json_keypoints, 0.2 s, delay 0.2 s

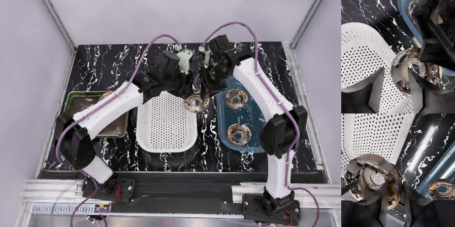R 345 -31 196, 14 42 -90, 46 -83 -32, 23. L 345 40 228, 59 -50 -63, -50 -84 21, 41. Camera -161 -2 973, 47 10 -88, 13 -99 -4
{"right": {"points": [328.5, -81.5, 303.7, 335.3, -13.3, 202.9, 355.1, -49.2, 189.2]}, "left": {"points": [274.0, 100.0, 303.9, 329.5, 14.0, 234.2, 359.6, 65.0, 221.6]}}

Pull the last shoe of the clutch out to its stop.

{"right": {"points": [328.5, -81.5, 303.7, 340.7, -23.0, 199.2, 349.8, -39.6, 192.9]}, "left": {"points": [280.1, 92.6, 284.3, 333.0, 7.3, 211.9, 363.5, 58.7, 199.3]}}
